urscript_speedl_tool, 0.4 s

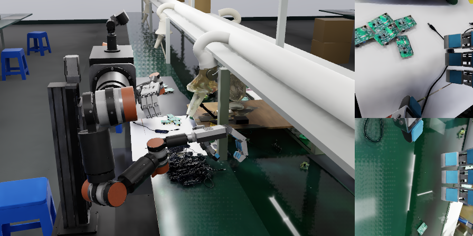R 191 687 1428, 28 95 -15, -85 31 42, 53, tips -100 -59 140, -108 -125 141, -83 -144 139, -57 -160 135. L -165 764 2180, 24 97 5, 42 -6 -90, 64, tips -102 58 140, -113 138 143, -84 151 141, -54 162 136. Camera 838, 0 34 94, 100 0 0

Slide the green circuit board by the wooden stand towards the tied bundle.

speedl(in_tool([-0.044, 0.022, -0.001, -0.03, -0.10, -0.29]), a=5) # right
rq_move(158) # right
set_thumb([0.000, 0.000, 0.000]) # right
set_index([0.000, 0.000, 0.000]) # right
set_middle([0.000, 0.000, 0.000]) # right
set_ring([0.000, 0.000, 0.000]) # right
speedl(in_tool([0.046, 0.031, 0.011, -0.11, 0.17, 0.27]), a=5) # left
rq_move(141) # left
set_thumb([0.000, 0.000, 0.000]) # left
set_index([0.000, 0.000, 0.000]) # left
set_middle([0.000, 0.000, 0.000]) # left
set_ring([0.000, 0.000, 0.000]) # left
